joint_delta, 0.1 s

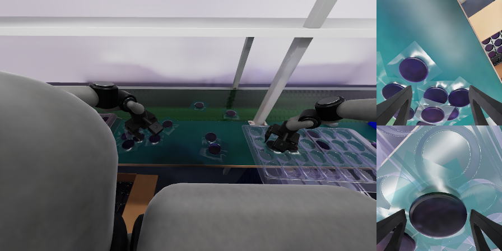R joints -72 68 -89 -86 -28 -33 -46, 409 -351 50, 1 0 -100, 64 77 0, 73. L joints -61 80 -67 -120 -15 -3 -70, 408 254 120, -1 1 -100, -82 58 1, 65. Torso joints 539. Base. Camera 62 62 527, 70 1 -71, 1 -100 0

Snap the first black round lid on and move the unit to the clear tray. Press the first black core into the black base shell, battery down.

R494504500494506493490501 L500500500500500500500501 B500500500
